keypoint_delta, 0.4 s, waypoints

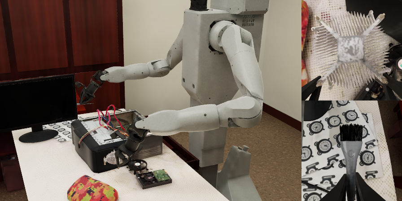R -445 748 2012, -61 77 -19, -35 -5 94, 13. L -119 765 1317, -37 90 25, 51 -3 86, 82. Base. Head 0 48. Camera 881, 0 34 94, 100 0 0

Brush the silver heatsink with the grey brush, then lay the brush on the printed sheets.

R469528487507508517518511494 L498530506498504486510502507 B500500501
